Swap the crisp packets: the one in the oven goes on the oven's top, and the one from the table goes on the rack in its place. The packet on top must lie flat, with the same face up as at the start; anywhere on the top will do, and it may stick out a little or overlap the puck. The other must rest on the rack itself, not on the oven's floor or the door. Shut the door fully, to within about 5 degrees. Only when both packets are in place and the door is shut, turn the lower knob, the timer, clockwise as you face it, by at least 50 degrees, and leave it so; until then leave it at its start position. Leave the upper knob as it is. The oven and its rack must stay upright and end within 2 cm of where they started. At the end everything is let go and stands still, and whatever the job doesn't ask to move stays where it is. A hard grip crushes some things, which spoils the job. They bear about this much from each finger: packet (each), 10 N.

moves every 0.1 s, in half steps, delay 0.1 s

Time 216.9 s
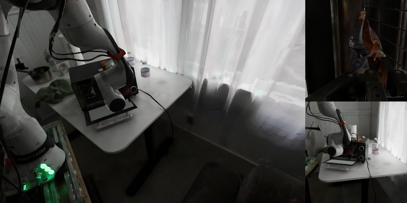C540 R421633448456525586510597477013e422504363

R502504504
R502504501
R500504500
hold
hold
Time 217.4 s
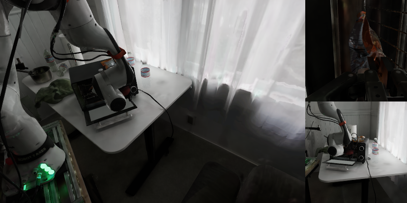C540 R421634449456525586510597477013e422504363

hold
hold
hold
R498500499502500501518
R498500499502500501518
R500500500502500501515
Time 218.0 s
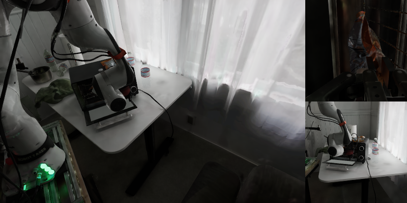C540 R421634449456525586510597477020e423505363

R500496500502500501506
R502494501
R502494501
R502494501
R500494500
R501496498
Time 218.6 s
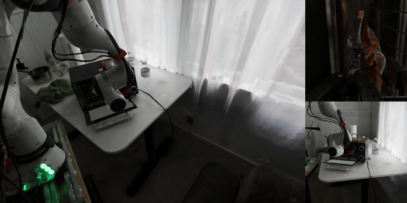C540 R421634449456524586509597477031e423505363

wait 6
R500500494498498499500
R503502490497498497500
R511502475
R517500459495498496500
R526498446495498496500
R528492437494500498500
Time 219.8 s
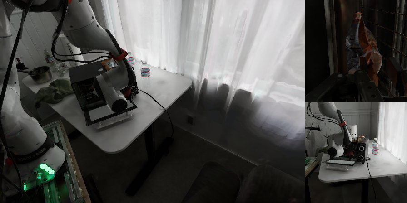C540 R423635447456525586510597477031e424505362

R529486433498498493500
R529480433503496487500
R537476429510492477500
R544474424515488468500
R535478438515490470500
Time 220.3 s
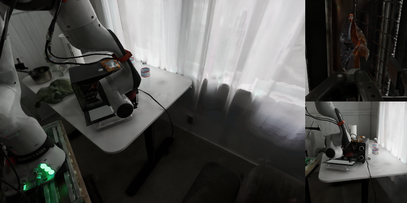C540 R431634436456527586517596478031e425503357

R539478436516490466500
R542478436518488463500
R535480443516488466500
R545482444518488463500
R551484444521486457500
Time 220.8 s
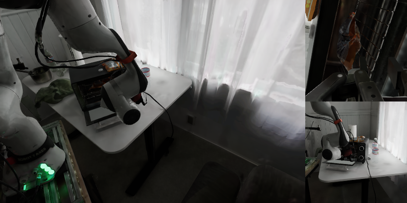C540 R440631424457527586536592489031e425502352

R553492451525484453500
R554498459526482451500
R550506466527482450500
R548516472527482450500
R545522475526482451500
